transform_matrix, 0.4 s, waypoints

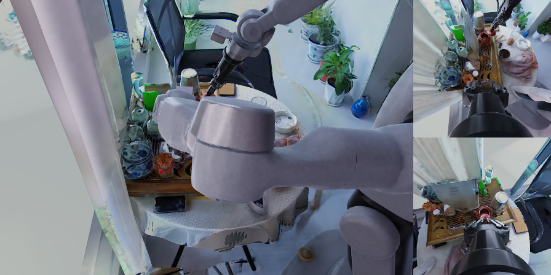R 627 21 162, 37 21 -91, 50 -87 0, 12. L 482 260 170, 23 -29 -93, -78 -62 0, 45. Camera -17 713 974, 46 -49 -74, -73 -69 0
right matrix: 0.786 0.498 0.365 0.627 0.453 -0.867 0.207 0.021 0.420 0.003 -0.908 0.162; gripper: 0.012
left matrix: 0.577 -0.782 0.234 0.482 -0.725 -0.623 -0.293 0.260 0.375 -0.001 -0.927 0.170; gripper: 0.045

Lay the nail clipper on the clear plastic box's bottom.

right matrix: 0.787 0.497 0.366 0.643 0.452 -0.868 0.207 0.030 0.420 0.003 -0.907 0.156; gripper: 0.005
left matrix: 0.578 -0.782 0.233 0.481 -0.725 -0.623 -0.293 0.260 0.374 0.000 -0.927 0.169; gripper: 0.039
